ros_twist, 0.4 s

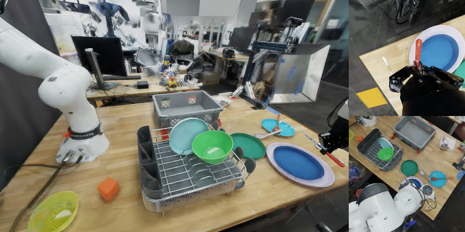R 397 -191 81, -3 4 -100, 36 93 2, 13. Camera 170 565 528, 81 -24 -54, -27 -96 2

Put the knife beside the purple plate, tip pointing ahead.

twist: {linear: {x: 0.000, y: -0.108, z: -0.053}, angular: {x: -0.03, y: -0.08, z: 0.52}}
gripper: {position: 0.000}
